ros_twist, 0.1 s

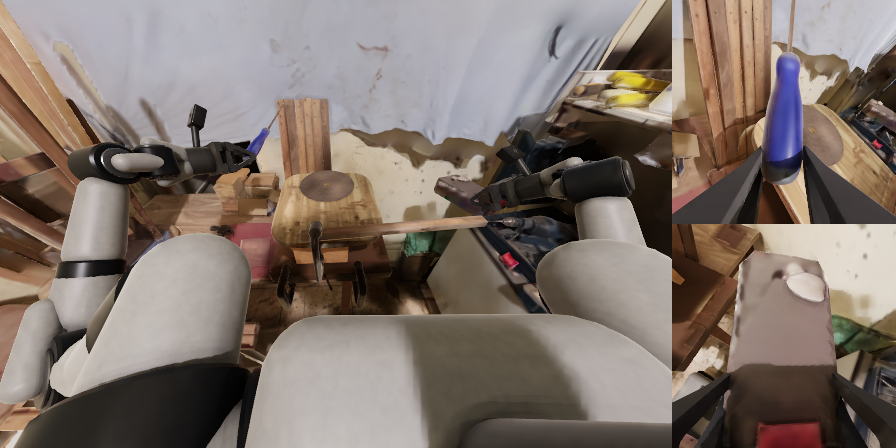R 497 -362 257, 61 33 -72, 47 -88 0, 73. L 539 288 361, 71 -66 -26, -55 -74 39, 31. Base. Camera 62 60 585, 71 0 -71, -1 -100 0

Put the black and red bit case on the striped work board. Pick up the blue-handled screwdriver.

right_twist: {linear: {x: 0.024, y: 0.123, z: 0.051}, angular: {x: 0.14, y: -0.05, z: 0.37}}
right_gripper: {position: 0.032}
left_twist: {linear: {x: 0.002, y: -0.053, z: 0.048}, angular: {x: -0.06, y: -0.08, z: -0.18}}
left_gripper: {position: 0.000}
cmd_vel: {linear: {x: 0.000, y: 0.000}, angular: {z: 0.00}}
